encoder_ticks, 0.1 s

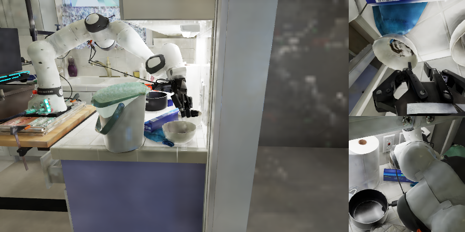R joints 18 62 -46 -80 20 150 18, 770 -277 95, 24 -49 -84, 57 77 -28, 33. Camera 754 -1189 396, -4 95 -32, 100 4 0
2257,2752,1526,1134,2280,3750,2255,33

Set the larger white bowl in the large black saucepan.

2212,2796,1549,1198,2288,3737,2254,34
